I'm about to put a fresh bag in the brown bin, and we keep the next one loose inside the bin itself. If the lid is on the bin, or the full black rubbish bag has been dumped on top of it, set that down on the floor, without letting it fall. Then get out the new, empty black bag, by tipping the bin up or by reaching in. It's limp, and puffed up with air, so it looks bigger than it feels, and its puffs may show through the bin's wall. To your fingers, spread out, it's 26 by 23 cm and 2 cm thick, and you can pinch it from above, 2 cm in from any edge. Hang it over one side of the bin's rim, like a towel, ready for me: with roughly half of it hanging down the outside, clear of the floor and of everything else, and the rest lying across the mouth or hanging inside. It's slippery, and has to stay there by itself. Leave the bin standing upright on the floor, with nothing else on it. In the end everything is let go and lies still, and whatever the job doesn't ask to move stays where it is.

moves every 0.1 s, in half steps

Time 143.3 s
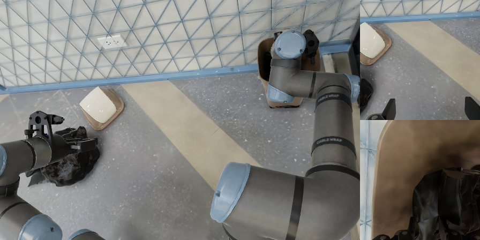C560 R530713410502583556505556417033 L373659317504587549599502488087

hold
hold
hold
hold
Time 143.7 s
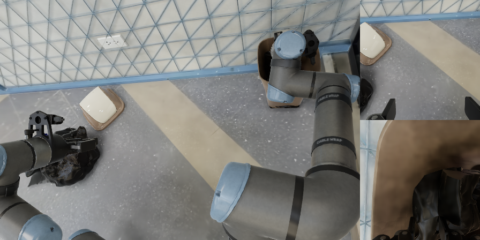C560 R530713410502583556505556417033 L373659317504587549599502488087

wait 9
R502498500
R504498499
R506498499
R508498499
R510498499
R510498501
R510498501
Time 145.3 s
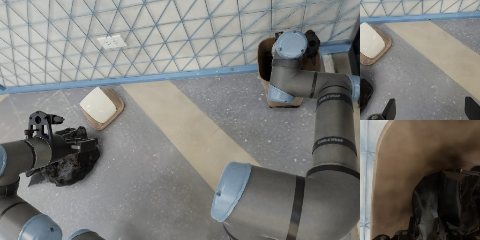C560 R530713410502583556505556417033 L373659317504587549599502488087

R508500501
R506502501
R504504501
R502506502
R502506502
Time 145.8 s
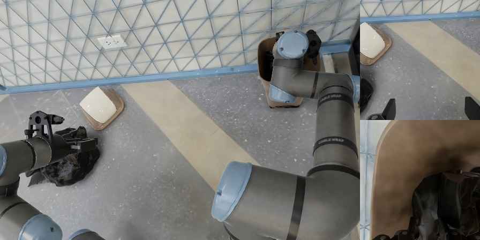C560 R531713410502583556505556417033 L373659317504587549599502488087

R502506500
R502504500
hold
hold
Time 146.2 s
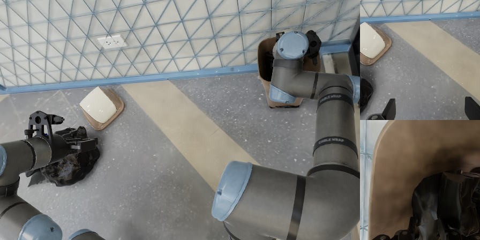C560 R531714410502583556505556417033 L373659317504587549599502488087

R502502500500500500467
R500500500500500500467
R500500500500500500467
hold
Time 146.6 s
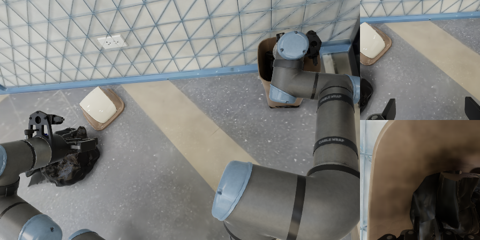C560 R531714410502583556505556417014 L373659317504587549599502488087

R500500500500500500478
R500500500500500500494
hold
hold
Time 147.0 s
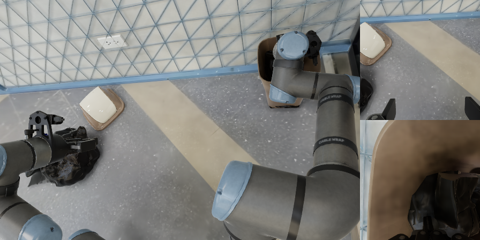C560 R531714410502583556505556417000 L373659317504587549599502488087

hold
hold
hold
hold
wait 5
